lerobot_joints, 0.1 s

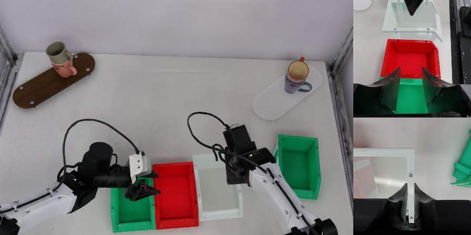R joints 22 82 58 -44 6 12, 279 -208 103, 41 5 -91, 14 -99 1, 10. L joints -35 80 37 16 42 18, 239 15 134, 16 -93 -33, -98 -17 1, 41. Camera -179 -64 1196, 51 2 -86, 5 -100 0
{"right_j1.pos": 21.5, "right_j2.pos": 81.9, "right_j3.pos": 58.1, "right_j4.pos": -43.9, "right_j5.pos": 6.1, "right_j6.pos": 12.4, "right_grip.pos": 12, "left_j1.pos": -35.0, "left_j2.pos": 80.4, "left_j3.pos": 36.6, "left_j4.pos": 16.1, "left_j5.pos": 42.5, "left_j6.pos": 18.4, "left_grip.pos": 49}

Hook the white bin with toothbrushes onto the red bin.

{"right_j1.pos": 20.2, "right_j2.pos": 81.6, "right_j3.pos": 52.2, "right_j4.pos": -35.6, "right_j5.pos": 4.2, "right_j6.pos": 11.2, "right_grip.pos": 0, "left_j1.pos": -35.0, "left_j2.pos": 80.4, "left_j3.pos": 36.6, "left_j4.pos": 16.1, "left_j5.pos": 42.5, "left_j6.pos": 18.4, "left_grip.pos": 50}
